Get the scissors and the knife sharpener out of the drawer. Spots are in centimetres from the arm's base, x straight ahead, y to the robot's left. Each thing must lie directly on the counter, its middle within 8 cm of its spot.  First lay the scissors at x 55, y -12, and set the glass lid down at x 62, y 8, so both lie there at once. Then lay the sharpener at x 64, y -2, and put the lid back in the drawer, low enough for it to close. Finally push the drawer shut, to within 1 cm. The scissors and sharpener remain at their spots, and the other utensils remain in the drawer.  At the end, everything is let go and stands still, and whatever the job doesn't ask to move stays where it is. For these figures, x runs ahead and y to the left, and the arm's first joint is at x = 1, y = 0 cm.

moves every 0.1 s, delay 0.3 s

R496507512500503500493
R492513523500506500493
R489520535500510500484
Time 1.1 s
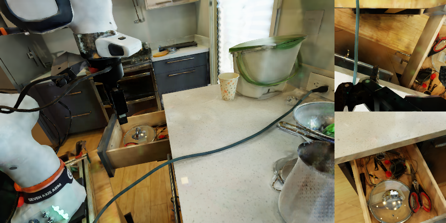C529 R458556348490599507453489588083e349475313

R487523542499512500490
R487524544499512500492
R491518533499510499500
R491518533500510499489
R491519535500511500489
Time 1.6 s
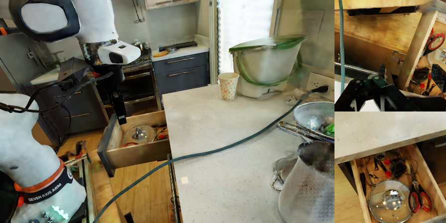C529 R454562359490599507461489591066e349475313

R489522540500512500491
R491519533499510500500
R491520534499511500489
R490521536500512501489
R489524541500513501492
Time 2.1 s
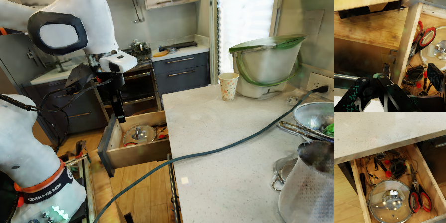C529 R450569371491599508471489595055e351474314

R491520533499510501500
R491523532499510501488
R490526534499512501488
R488530537499513501488
R490525530499511501500
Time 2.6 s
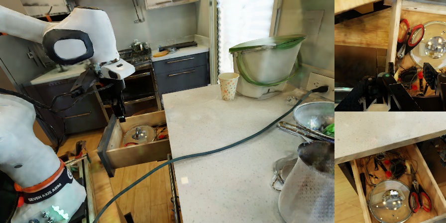C529 R446576383492599509482490598044e355471316

R490529529499510501490
R490532528500511501490
R488538531500512501491
R490532524499510502500
R489536522499507502500
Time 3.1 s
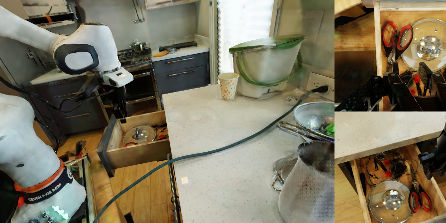C529 R442585393494599510494489599022e363466321

R490539520499504502500
R489544521500503501500
R490538517
R490539514
R492536511
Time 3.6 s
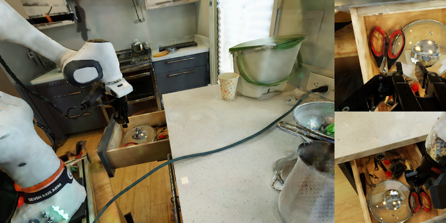C529 R439597401494599511501489599022e374462329

R493535510
R493532508
R494528508
R495519507
R497515507
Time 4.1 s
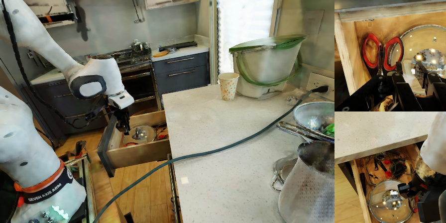C529 R436610403494599510502490599022e386460339

R498512508
R498512508
R498512508
R498513507
R498513507
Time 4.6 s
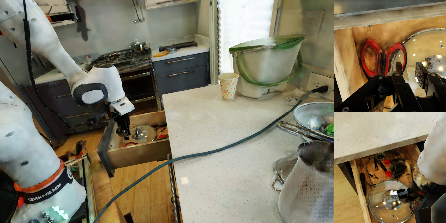C529 R435615403494599510503491600022e393461345

R499511507
R499508507
R500505507
R500503507
R500502506
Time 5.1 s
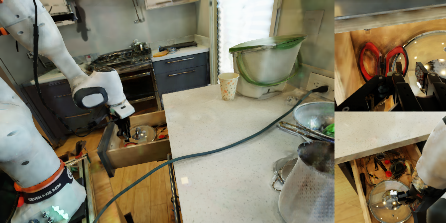C529 R434619404494599510503491600022e396461348

R500501506
R500502505
R500501503
hold
hold
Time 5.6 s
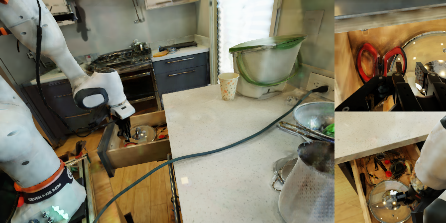C529 R434619405493599510503490599022e397462349

hold
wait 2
R501507500
R502515500
R502518500500501500500
R501519501
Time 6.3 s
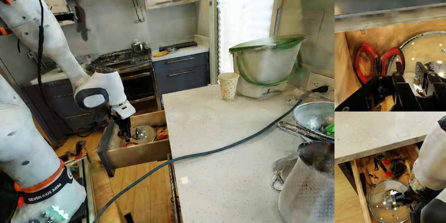C529 R434620405494599511503490599022e400462351

R501516502
R501513503
R501509502
R501506502
R501503501
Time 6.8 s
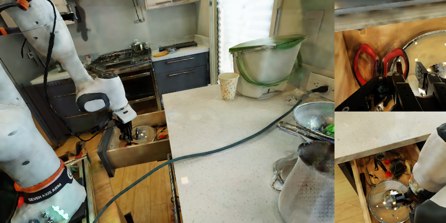C529 R435625405494599510504490599022e404464356

R501501501
hold
hold
R501500501500501500477
R501500501500501500477
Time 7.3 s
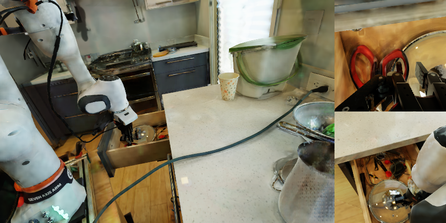C529 R435626405493599510504490599022e406465357

R501500500500501500481
R500500500500501500489
R500500500500501500490
R500500500500500500490
hold
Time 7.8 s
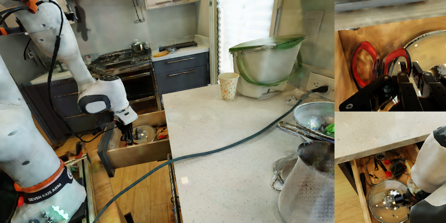C529 R435626406494599511504490599010e405464357

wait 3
R496488500
R492477501
R491457501
R490440500
R492424497
R494414492
R496413488
R497416486498502498490
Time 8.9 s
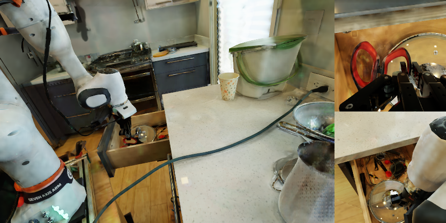C529 R433616410492599511503489599010e395462348

R497431486498502498490
R498444487
R498465488
R498480488
R498490489
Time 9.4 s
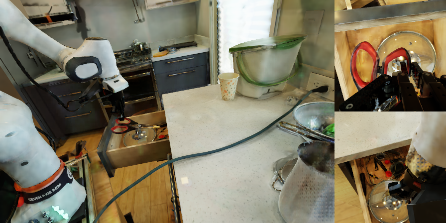C529 R433589411493599512503488599010e372462328

R498495490497501501490
R498496490497501501490
R498496490497501501490
R499495493
R499495496
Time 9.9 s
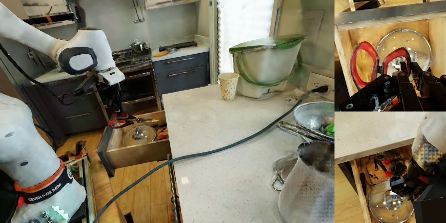C529 R433585410494599512503488599010e367464323

R499496499
R499498500
hold
R499501501
R499501501
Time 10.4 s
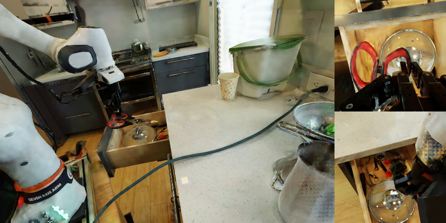C529 R433584408494599510504490599010e366465322

R499501501
R499501501
R499501501
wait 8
R511496496
R521491492
R534488487500499500490
R542487483499497500490
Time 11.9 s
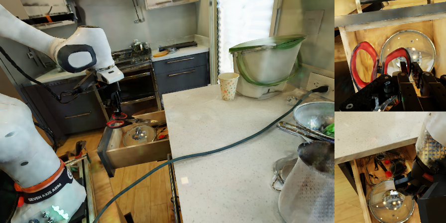C529 R433584407494599510504490599010e366465322

R545488483498496500490
R547491482497494500490
R547495483496492500490
R547497483495491500490
R548499483494490500490
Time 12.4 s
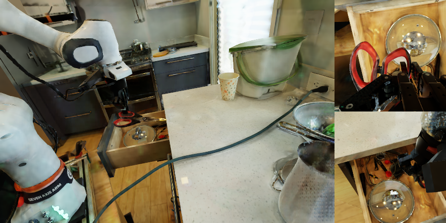C529 R446580402495600509504491600010e369464324

R548499483494490500490
R549499483495490501490
R549499483495490501490
R549499483495490501490
R549499484495490500490
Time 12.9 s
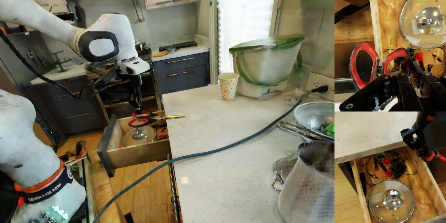C529 R464580394497600501496499600010e378461331

R548499484495490500490
R549499484495490500490
R548499484495490500490
R549500484494490501490
R549502484494489501490
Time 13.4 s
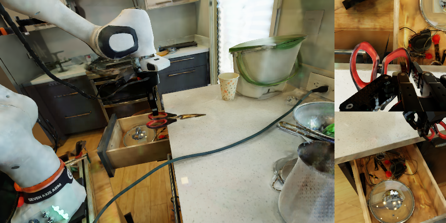C529 R480580387499600495488505599010e388460336

R548504485494489500490
R535503491496491501490
R528509494498493501490
R522513497499494501490
R520516497499494500490
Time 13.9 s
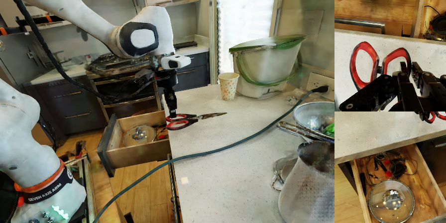C529 R496581380501599487480513597010e400461340

R519516499500494500490
R518514500501494499490
R515511502501495499490
R512509503502495499490
R509507504502496499490
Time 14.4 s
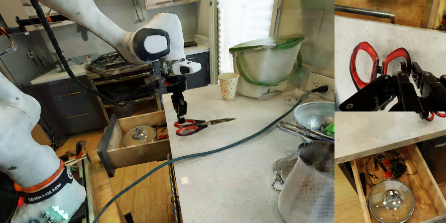C529 R501587377500599484478516596010e408462342

R508507504502496498490
R508507504502496498490
R507507503502496498490
R506504503502496499490
R506501503502497499490
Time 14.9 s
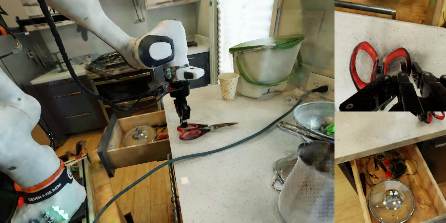C529 R503591377500599484477516596010e412463344

R506499503502497498490
R506498503502497498490
R506498503502497498514
R505498503502497498512
R504498503501497499512
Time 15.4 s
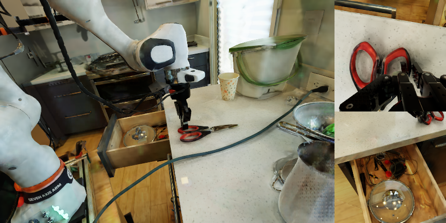C529 R503593377500599484477516596010e413463344

R502499502
R500499502
R499500502
hold
hold
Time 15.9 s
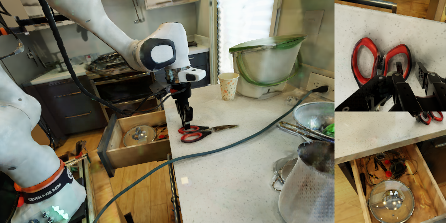C529 R504592378501599485474515596022e413463344

hold
hold
hold
hold
hold
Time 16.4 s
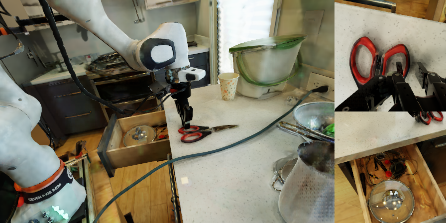C529 R504592378502599485474515595022e412463344

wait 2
R499487500
R499474500
R490466506501495500500
R479462511502489501500
R465471518503483501500
R454481523504479502500
R458491516503484502500
R456496516504483502506
R456497518504481501506
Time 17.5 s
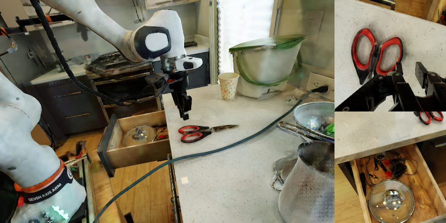C529 R501583383505599488461513591022e405462342

R466498514504485501505
R463497517505484500500
R460497520506481500500
R467498516505485500500
R464497518505484500505
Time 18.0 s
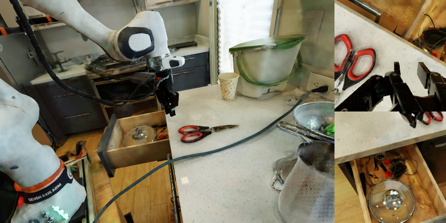C529 R489582389505599491442510581028e397460340

R461497520506481500505
R468498516505485500500
R464498517505483499500
R461498519506481499500
R468498515505485500500
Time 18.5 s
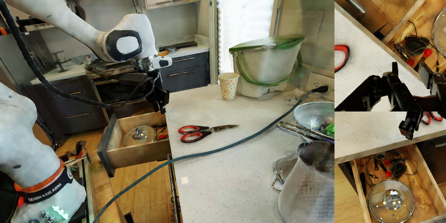C529 R478582397505600496425506566033e391460337

R464497517505484500500
R462497520506481500500
R469498516505485500500
R465498518506483500507
R462499519506481500507
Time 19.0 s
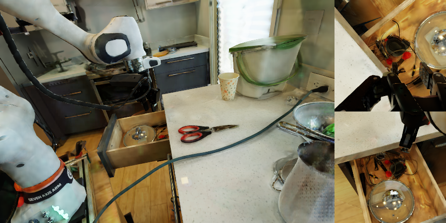C529 R467582404505600500412504548033e386460334

R459501522507478500507
R458504522507476500500
R461510520507476500500
R465514517507476501500
R471526513505483501500
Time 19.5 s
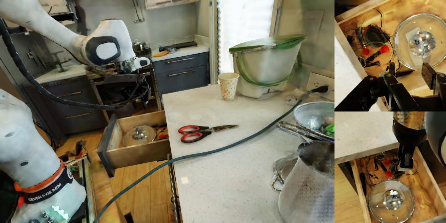C529 R455583412504600506403502524042e383460331

R477535510504491501500
R481544509503496501500
R487536507
R491535505
R495532504
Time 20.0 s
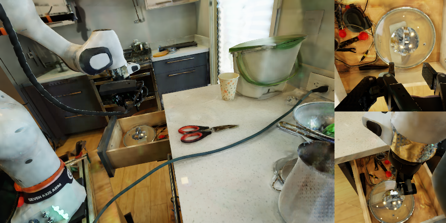C529 R445591417503599512400502504042e385460332

R496531503
R496529502
R496526502
R497518502
R497515502
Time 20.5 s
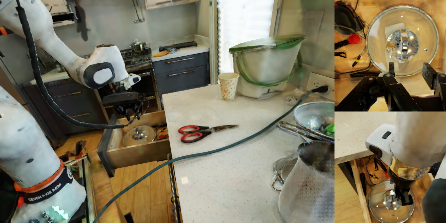C529 R444602418502599512400502503042e392460340

R497512502
R497512502
R497512502
R498513501
R498513501
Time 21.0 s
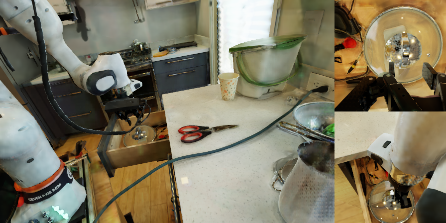C529 R444608418502599512400501503042e397461345

R498510501
R498506501
R498503502
R498502502
R499501502
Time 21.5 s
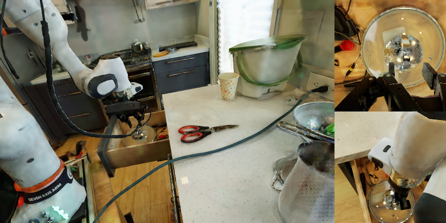C529 R443611418501599512400501503042e399461348

R499501502
R499502501
hold
R500501499
R501501498
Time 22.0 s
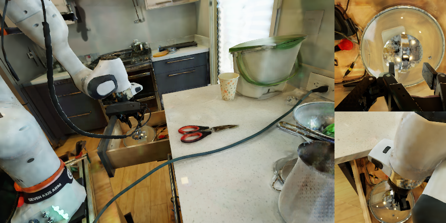C529 R443611419501599513400501503042e399462348

hold
hold
hold
hold
hold
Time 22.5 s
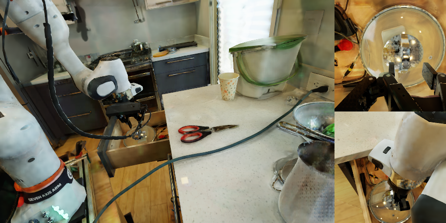C529 R443612418501599513400501503042e400462349

R500507500
R500515500500500501500
R500520500
R501522500
R501519501500500502500
R502515503
R502510505
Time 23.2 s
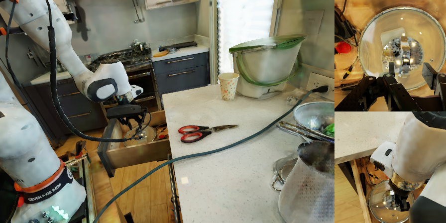C529 R443616417501599513400500503042e402463352

R501506507
R501504508
R500503508
R500502508
R500501508
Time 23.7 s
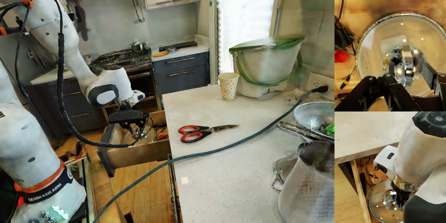C529 R443620416500599513400499504042e405464356

R499501508
R499500508
R500500506501500500460
R501501504500500500460
R501501501500500500460
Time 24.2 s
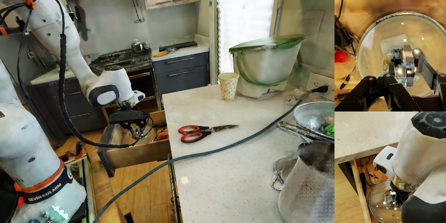C529 R443620417500599513400499503042e405464357

R502501499500500500469
R502500499500500500479
R501500499500500500485
R501500499500500500485
R501500499500500500485
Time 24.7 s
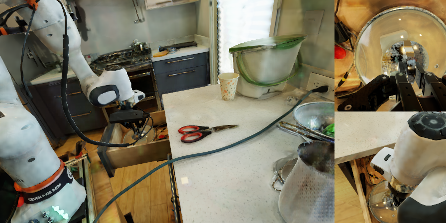C529 R443620419499599513400499503015e406465358

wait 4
R500489499
R500478499
R501459499499500500490
R502442497498501500490
R505427495496502500490
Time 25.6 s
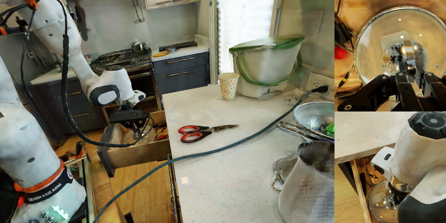C529 R443620418500599513400499503015e404464355

R507419492495502499490
R508417488493503499490
R509418487493503499490
R508424486493503498490
R508430487493503498490
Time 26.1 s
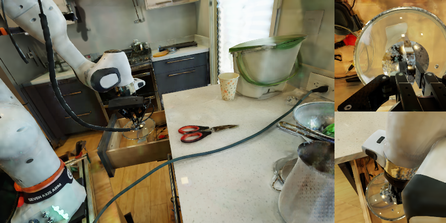C529 R446601419498600509400498501015e395461343

R506443488493503498490
R504454489494503499490
R502469491495503499490
R500481492496503499490
R499487492497503499490
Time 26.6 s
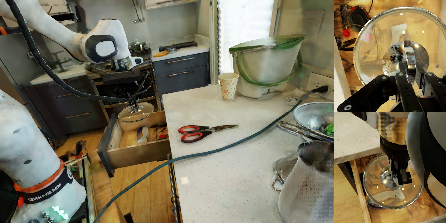C529 R450578417499600503400499501015e384460331

R499490492497503499490
R499490492497503499490
R499490493497503499490
R499490495498502499490
R499492497
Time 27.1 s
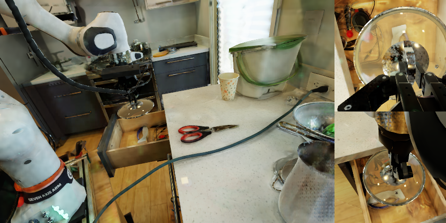C529 R450577416499600501400499501015e383460330

R499495498
R498498500
R498501501
R498502501
R499503501
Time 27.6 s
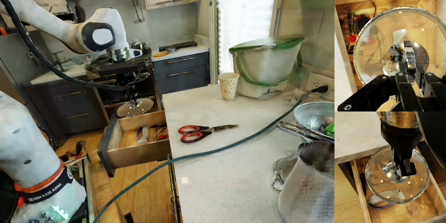C529 R450574415500600500400500504015e382461329

R500503500
R500503500
R500503500
R500503500
R500502500
R500502501
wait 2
